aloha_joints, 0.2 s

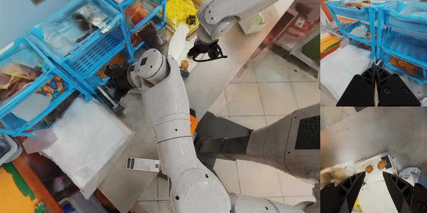R joints 51 -61 -73 -106 18 -17 54, 403 -286 173, 3 -22 -97, 53 83 -17, 43. L joints -2 -78 5 -67 -130 10 71, 671 50 242, 75 19 -64, 25 -97 0, 2. Camera 392 191 770, 11 -26 -96, -91 -41 1
[-0.036, -1.362, 0.092, -1.173, -2.274, 0.167, 1.246, 0.03, 0.899, -1.058, -1.280, -1.846, 0.307, -0.292, 0.950, 0.48]

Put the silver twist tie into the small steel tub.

[0.064, -1.521, 0.060, -1.000, -2.189, 0.150, 1.221, 0.00, 0.899, -1.058, -1.280, -1.846, 0.307, -0.292, 0.950, 0.49]
